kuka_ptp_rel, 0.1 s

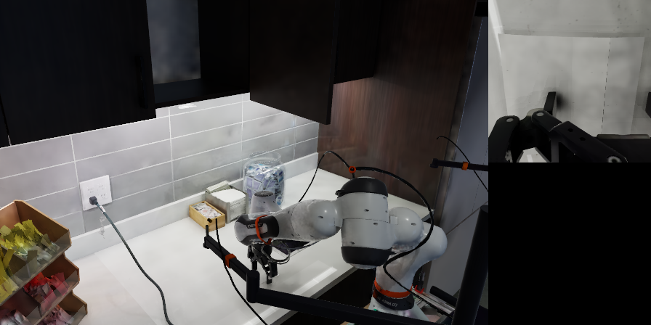R joints -63 -56 98 -142 73 121 -105, 386 224 0, 0 0 -100, -100 7 0, 88. Camera -513 1012 926, 73 -58 -36, -62 -79 0

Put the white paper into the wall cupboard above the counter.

PTP_REL {A1 0.05, A2 0.00, A3 -0.08, A4 0.02, A5 -0.06, A6 0.06, A7 0.05}
GRIP(80.0)
